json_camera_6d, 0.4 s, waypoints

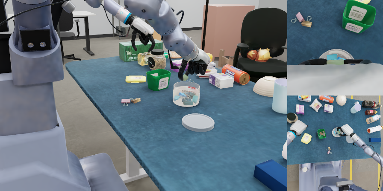R 145 -66 998, -48 60 64, 54 -37 75, 31, tips -19 96 116, -36 122 141, -32 79 89, -45 82 71, -59 81 57. L -6 -210 1259, -10 99 13, 98 12 -16, 53, tips -2 89 126, 14 135 146, 18 81 91, 33 83 75, 50 82 65. Camera 413, 0 -93 -38
{"right": {"position": [0.145, -0.066, 0.998], "rotation": [-0.692, -0.707, 0.147, 0.541, -0.372, 0.755], "gripper": 0.031, "thumb": [-0.019, 0.096, 0.116], "index": [-0.036, 0.122, 0.141], "middle": [-0.032, 0.079, 0.089], "ring": [-0.045, 0.082, 0.071], "little": [-0.059, 0.081, 0.057]}, "left": {"position": [-0.006, -0.210, 1.259], "rotation": [0.178, -0.112, 0.978, 0.979, 0.123, -0.164], "gripper": 0.053, "thumb": [-0.002, 0.089, 0.126], "index": [0.014, 0.135, 0.146], "middle": [0.018, 0.081, 0.091], "ring": [0.033, 0.083, 0.075], "little": [0.050, 0.082, 0.065]}}

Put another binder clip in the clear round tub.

{"right": {"position": [0.152, -0.052, 1.005], "rotation": [-0.689, -0.712, 0.139, 0.534, -0.368, 0.761], "gripper": 0.016, "thumb": [-0.019, 0.096, 0.116], "index": [-0.036, 0.122, 0.141], "middle": [-0.032, 0.079, 0.089], "ring": [-0.045, 0.082, 0.071], "little": [-0.059, 0.081, 0.057]}, "left": {"position": [-0.006, -0.210, 1.259], "rotation": [0.179, -0.113, 0.977, 0.979, 0.124, -0.165], "gripper": 0.057, "thumb": [-0.003, 0.090, 0.126], "index": [0.014, 0.134, 0.146], "middle": [0.018, 0.081, 0.091], "ring": [0.033, 0.083, 0.075], "little": [0.050, 0.082, 0.065]}}
